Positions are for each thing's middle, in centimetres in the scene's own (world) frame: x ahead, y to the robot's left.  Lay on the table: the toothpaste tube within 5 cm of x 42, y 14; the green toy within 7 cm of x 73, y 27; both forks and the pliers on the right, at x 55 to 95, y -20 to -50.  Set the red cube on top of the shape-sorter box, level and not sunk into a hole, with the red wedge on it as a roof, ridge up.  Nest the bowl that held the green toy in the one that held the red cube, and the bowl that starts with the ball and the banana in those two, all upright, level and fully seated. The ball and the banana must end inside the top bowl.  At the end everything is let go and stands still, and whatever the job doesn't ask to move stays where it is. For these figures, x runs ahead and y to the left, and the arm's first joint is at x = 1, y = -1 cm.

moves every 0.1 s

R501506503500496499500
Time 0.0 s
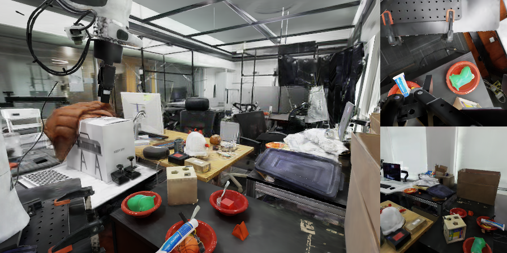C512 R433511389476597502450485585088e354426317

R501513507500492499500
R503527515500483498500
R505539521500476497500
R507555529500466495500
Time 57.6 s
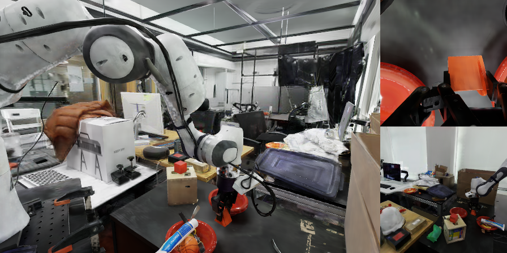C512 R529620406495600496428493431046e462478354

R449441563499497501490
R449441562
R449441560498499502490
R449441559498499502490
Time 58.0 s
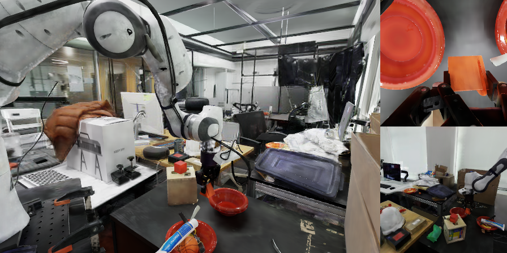C512 R516604428496600496430494429046e456466361

R450441559498499502490
R450441560498499502490
R451442561498499502490
R453446560498499502490
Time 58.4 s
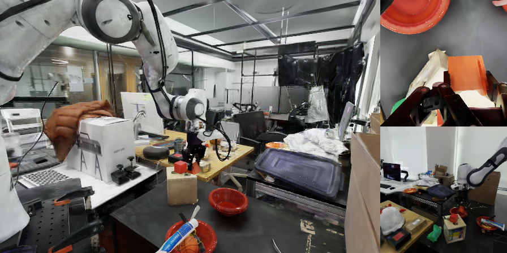C512 R502589447496600495431494428046e449457369

R455450559499499502490
R462464552499499503490
R469477546499499503490
R481494532499500503490
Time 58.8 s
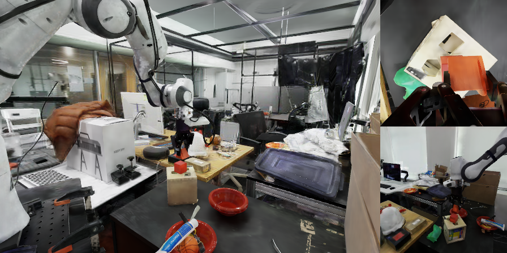C512 R489579462497600494433494426046e443453375

R490506522499500503490
R497508513500501503490
R502507509500501503490
R505504508
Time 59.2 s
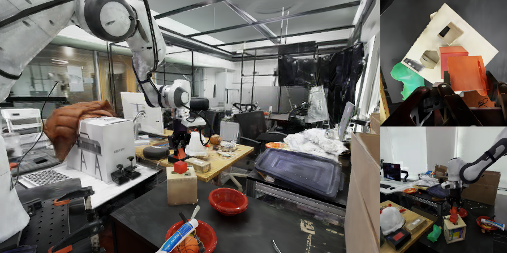C512 R486580464496600494433493426046e443454377

R505501510
R505500510
R504500510
R503500509
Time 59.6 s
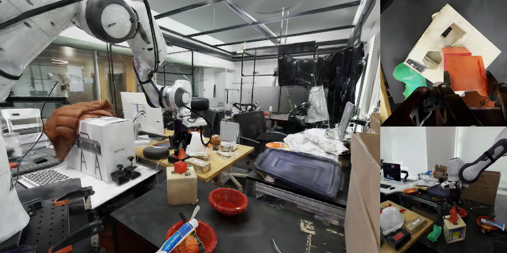C512 R488581465496600494432493427046e443455377

R501500507
R500500504
R500499502
hold
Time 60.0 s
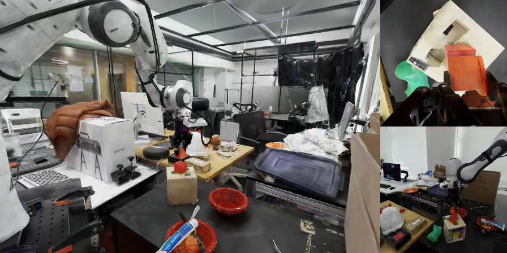C512 R488581467495600494431492428046e444456378

hold
R500499498
R499499498
R499499498
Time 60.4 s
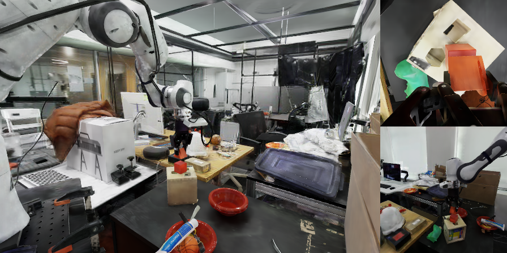C512 R488581467494600494432492427046e444457379

R500499498
R500499498
R500499498
R500499498
R499505497500499500490
R499511496
R499516496500498500490
R498519497
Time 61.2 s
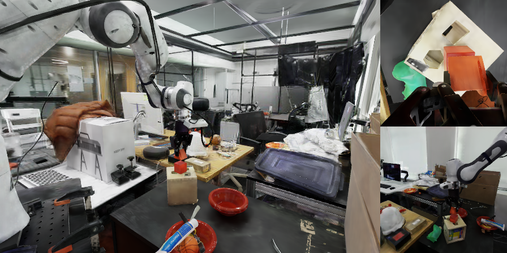C512 R488582466494600493433491426046e444457379

R498520499
R499519501
R501514502
R502509503
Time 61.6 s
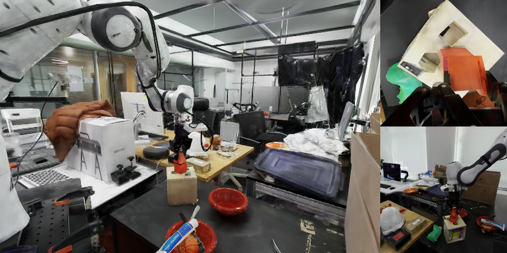C512 R487586465492599493433489426046e445459379

R502506504501499497490
R502504504501499497490
R502504504501499497490
R503504504501499497490
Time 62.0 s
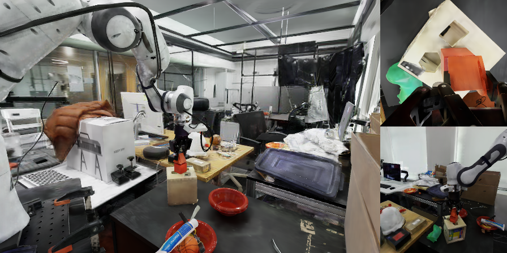C512 R487587465493599493434490426046e445459379

R502504503
R501503501
R500502500
hold
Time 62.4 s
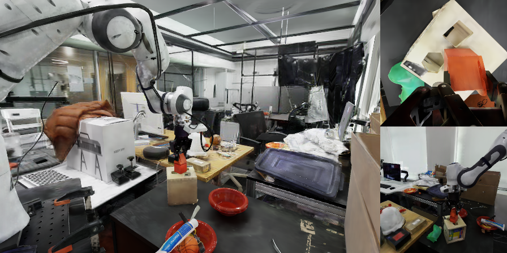C512 R487588466494600494435492425046e445460380

R500500499500501500528
R500500500500501500528
R500499500500501500528
R500499500500501500521
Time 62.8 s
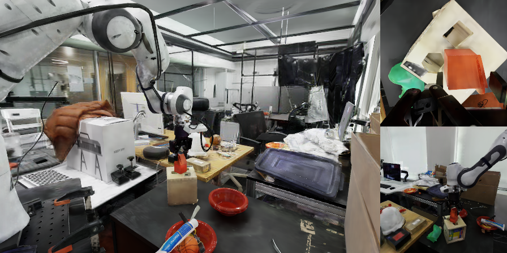C512 R487588466495600494434492425067e445460380

R500499500500501500511
hold
hold
hold
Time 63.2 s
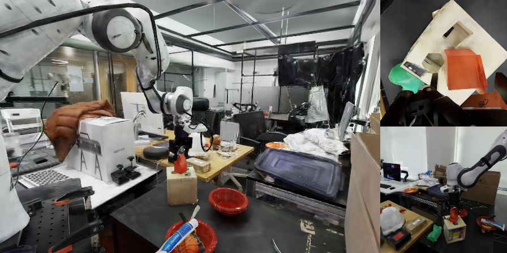C512 R487588466495600494434492425073e445459380

hold
R500492500
R500484500
R501472501
R501461501500502500500
R499460490500509501500
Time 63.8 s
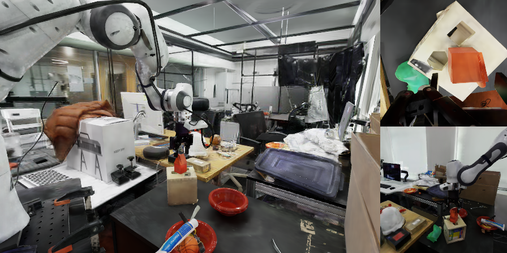C512 R489583467497600495433494426073e444457378

R496464478499515502500
R494478456499523502500
R492490439499529502500
R492503423500534501495
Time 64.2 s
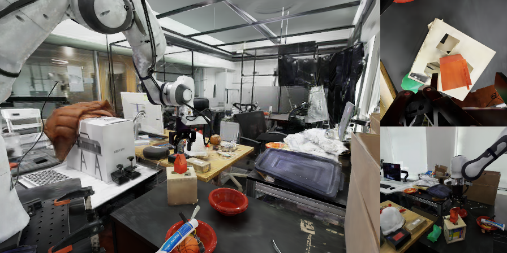C512 R490577458495600496418494443073e442450373

R493512412501537500495
R492517405501539499493
R491518404501540499500
R490517405500540498495
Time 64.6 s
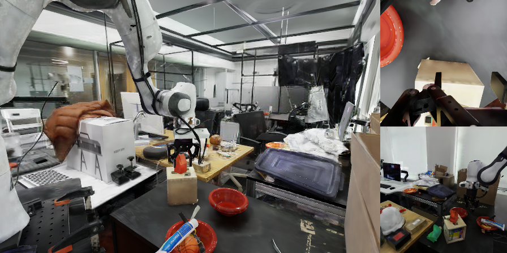C512 R491585432495600499402495479065e439442363

R490516407500540498500
R491515409500540498495
R492515411500540498500
R493515416499539498495
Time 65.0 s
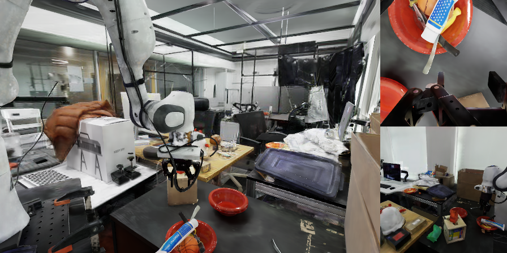C512 R490593404497600500402497519060e438438357

R494515420499538498500
R495513434500533499500
R496511445500529499500
R497508462500523499500
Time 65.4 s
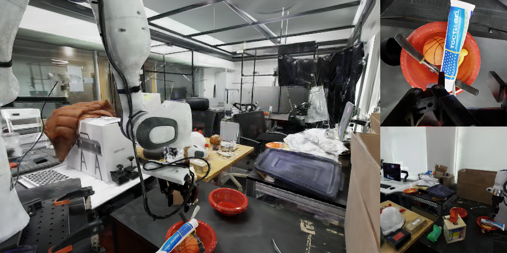C512 R490599383499600500413499550058e438438353

R498507474500518499500
R498504488500511500500
R498502496500506500500
R499501500500503501500
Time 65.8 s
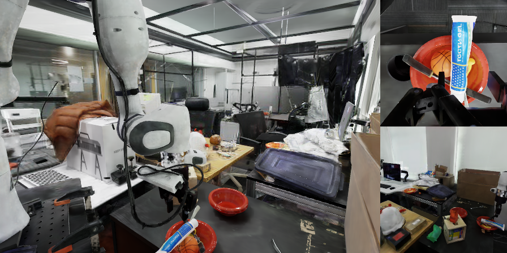C512 R489600378500600500419500559058e438438352

hold
hold
hold
hold
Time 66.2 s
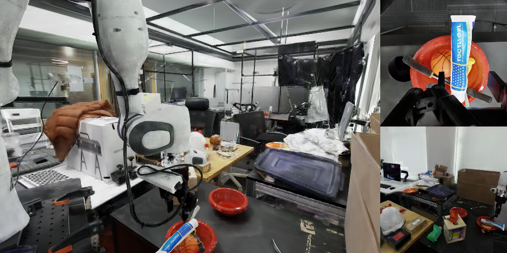C512 R489600378500600500420500561058e438438352

hold
hold
hold
hold
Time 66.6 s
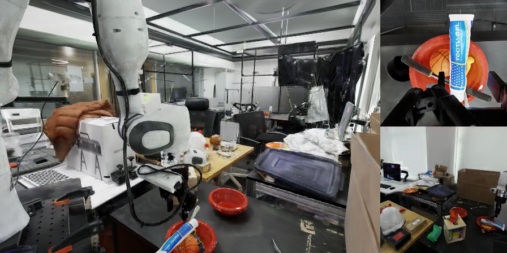C512 R489600379500600501421500561058e438438353

hold
hold
hold
hold
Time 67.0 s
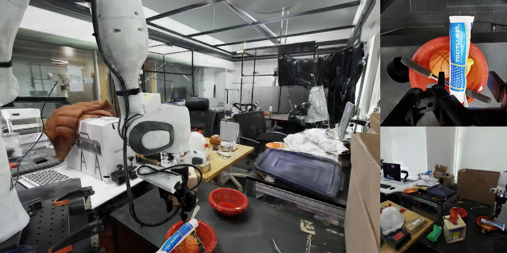C512 R489600378499600500420499560058e438438353

hold
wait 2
R500509501
R499518501
R498536501
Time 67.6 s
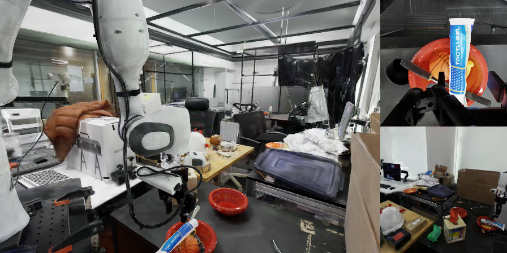C512 R488602378498600499420499560058e440440353

R499550502
R501555504
R502555504
R504546505
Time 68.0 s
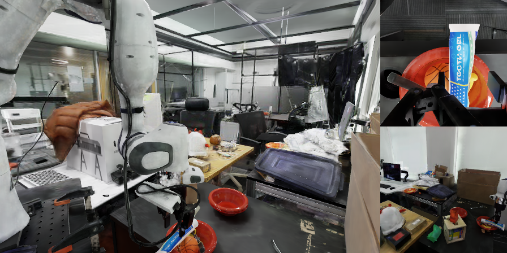C512 R486615377497600499420498559058e447449357

R506536505
R506522505
R506512505501501497500
R505505505501501497500
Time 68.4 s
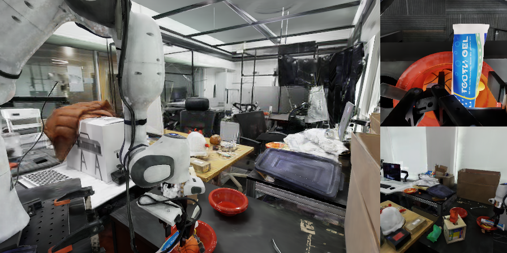C512 R487622377497600499419499559058e451455360

R504501505501501497500
R502501505
R502501505
R500501504
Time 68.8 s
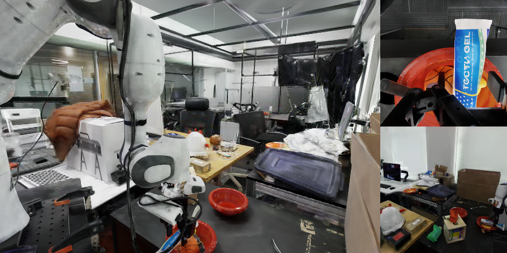C512 R488622378499600499419500559058e451456360

R499501502
hold
hold
hold
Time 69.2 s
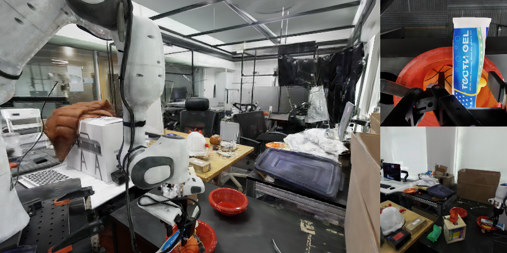C512 R488623378500600500420500560058e451456361

hold
hold
R499499500500500501460
R499499500500500501460
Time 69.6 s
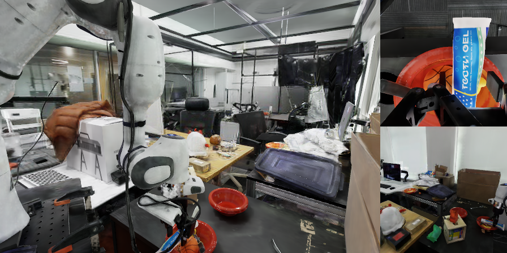C512 R488623378500600500420500560050e451456361

R499499500500500501460
R499499500500500501460
R499499500500500501463
R499499500500500501463
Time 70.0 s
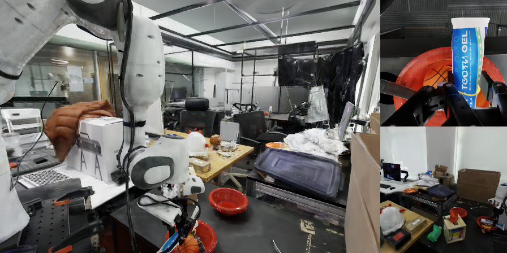C512 R488623378500600500420500560037e451456361

R496492499500500501464
R493485498
R491470499500502501490
R491456501500504500490
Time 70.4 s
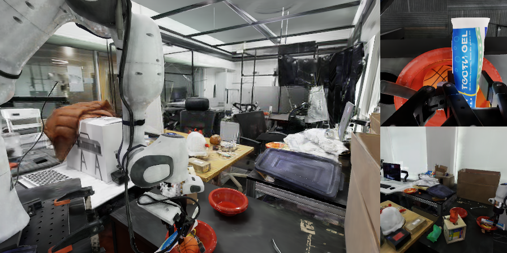C512 R487621378500600500420500560037e450454360

R482449515500513500490
R472447528500520500490
R455457547500529501490
R443467562500534501490
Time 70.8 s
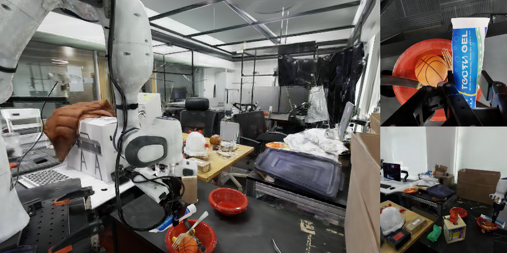C512 R482609387500600501434500575037e441445364

R436479571500537501490
R435487574499539501490
R438493570499539500490
R443497566499539500490
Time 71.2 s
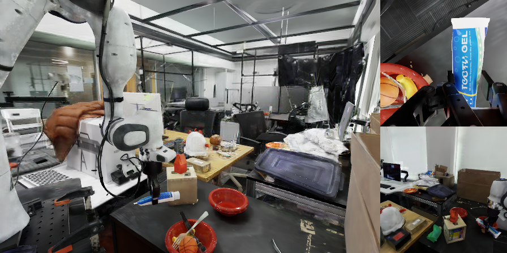C512 R462607412499600501467499594037e429442380

R451509558499537499490
R458521553499535499490
R472539541499528499490
R483555533499523499490
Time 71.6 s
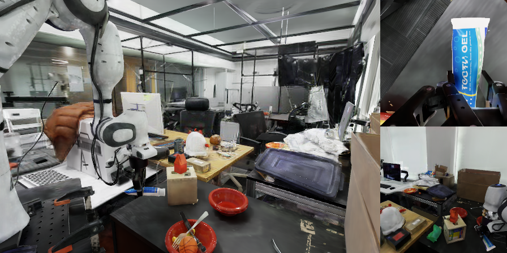C512 R446610428498600501499499600037e419445393

R496563520499516499490
R503567513499512498490
R506557508500508498490
R506546507501505498490
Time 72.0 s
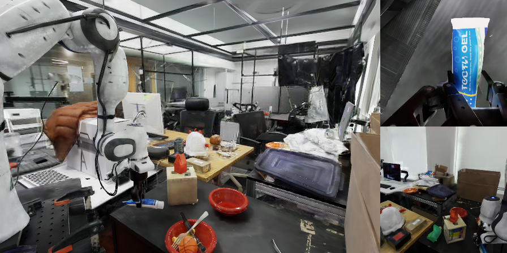C512 R445626430499600499509501600036e421458402

R504533507501503499490
R503525507501503499490
R504515507502502499490
R504509506
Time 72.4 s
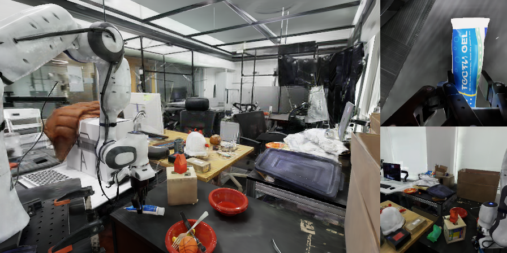C512 R445633431499600499510501599036e423465405

R503506505
R502504503
R502503503501502499520
R502503502501501500520
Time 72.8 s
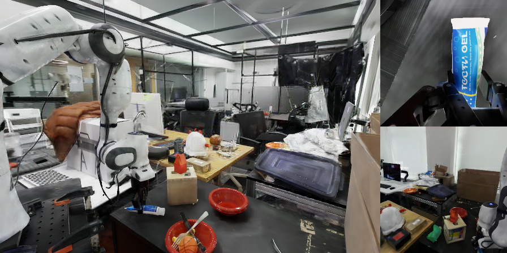C512 R446633432500600500512500599039e423466405

R501503501500500500520
R501502501500500500513
hold
hold
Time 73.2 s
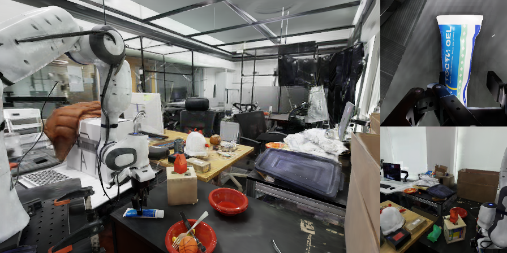C512 R446634432500600500513500599056e424467406

hold
hold
R498493497
R496486494
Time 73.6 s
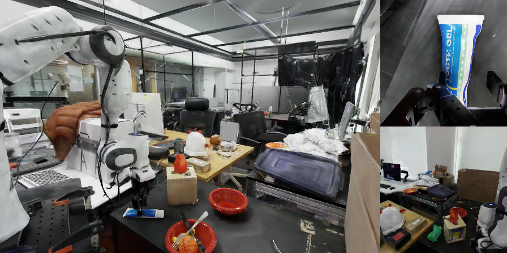C512 R446634432500600500512500599056e423467406

R496477494499498500500
R497469493499497500500
R507464490496492499500
R516462486494489499500
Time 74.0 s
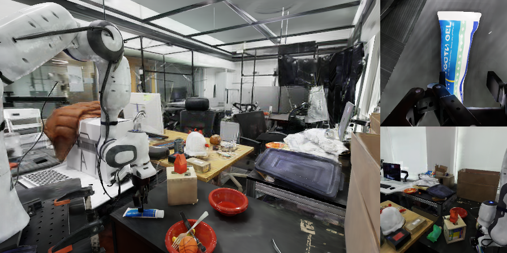C512 R448630432501600500508500600056e422463405

R533461479490483498495
R546460474488479498495
R561460469486475496493
R572460469486472495500
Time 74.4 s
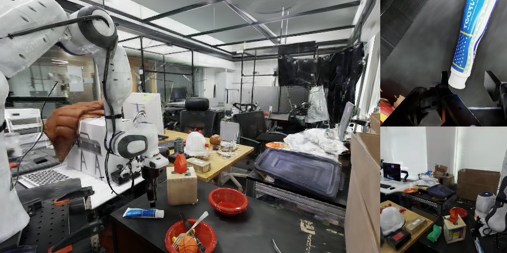C512 R463621426506599491487510599049e419457403

R578461469485471494493
R579463469485471493500
R576465471486472492493
R573467473487472492500
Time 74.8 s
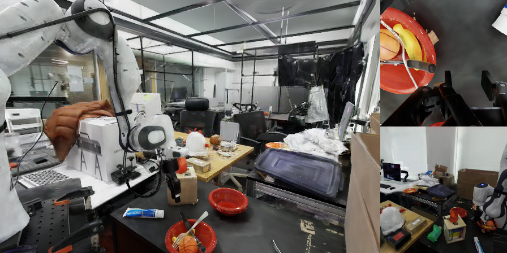C512 R488612418518597483460523589042e420455401

R563473476488475492495
R555478479490478493500
R541487485492483494500
R530493489494486494500
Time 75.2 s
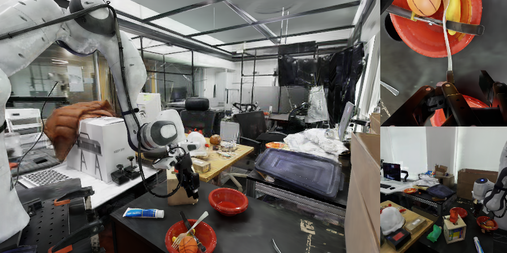C512 R503606413528594480445533577038e422455400

R518498493495491496500
R511499495496495497500
R506498497497497498500
R505497499498498498500
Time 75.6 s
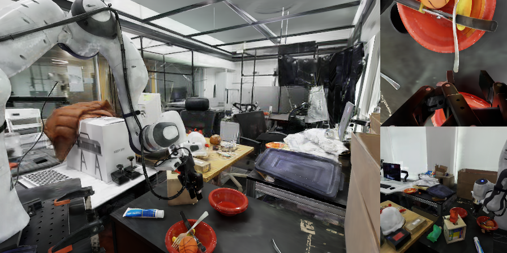C512 R506606412530593480442535573038e422457401

R504496498498498498500
R504495497498499498500
R503496497
R502498498
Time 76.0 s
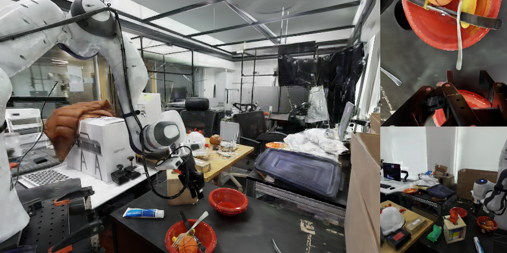C512 R507605411532592479440537571038e422457401

hold
hold
hold
hold
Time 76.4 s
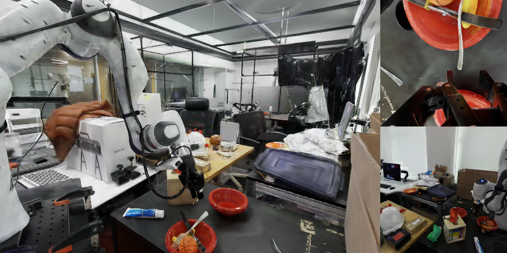C512 R507605411532592479441537572038e421457402

hold
hold
hold
R501507499500499500500
R503514498
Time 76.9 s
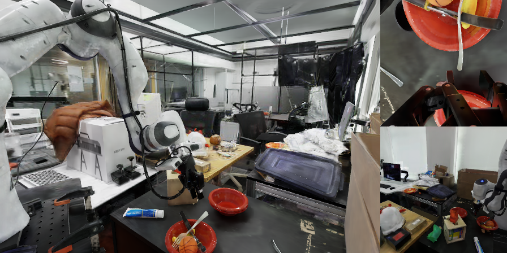C512 R507606411532592478441537572038e422458402

R507529496500498500500
R512542495501497500500
R515546495
R516546496
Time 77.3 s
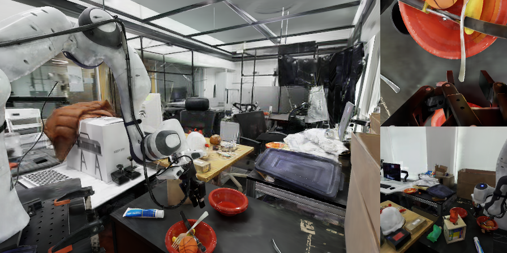C512 R509615408533592478440539571038e425465404

R515538498
R513529502
R508518505
R505511506
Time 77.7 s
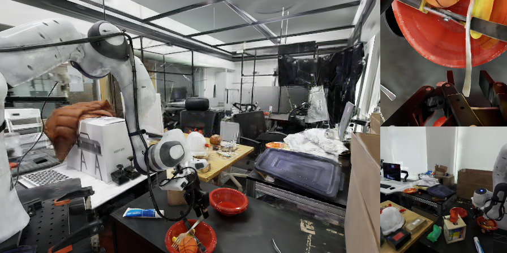C512 R512623406533592478440539570038e429472405

R502506507
R501504506
R501503506
R500503505
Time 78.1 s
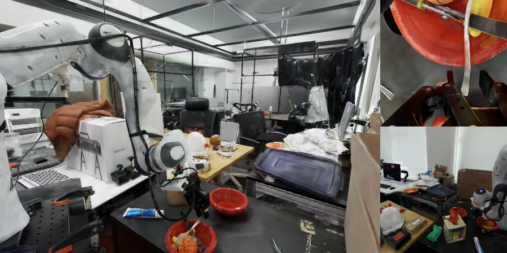C512 R512623407533592478440539570038e429473405

R500503503
R500502502
hold
hold
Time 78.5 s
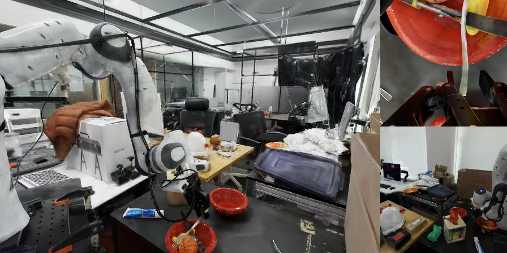C512 R512624408533592480440537571038e431473404

hold
hold
hold
hold
